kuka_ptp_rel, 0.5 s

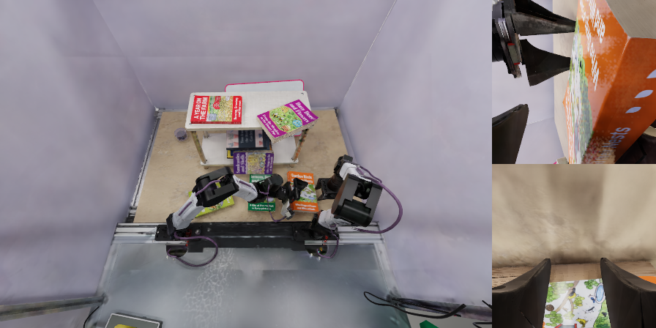R joints -25 82 40 -49 1 65, 178 -357 22, -4 -1 -100, -100 0 4, 51. L joints -69 131 70 42 22 93, 188 -259 61, -4 -95 -32, -8 32 -94, 78. Camera -176 -3 952, 49 1 -87, 0 -100 -1

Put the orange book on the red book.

R: PTP_REL {A1 0.27, A2 0.05, A3 0.18, A4 -0.43, A5 0.26, A6 0.16}
R: GRIP(50.3)
L: PTP_REL {A1 0.04, A2 -0.80, A3 0.55, A4 -1.04, A5 -0.15, A6 -0.30}
L: GRIP(77.0)
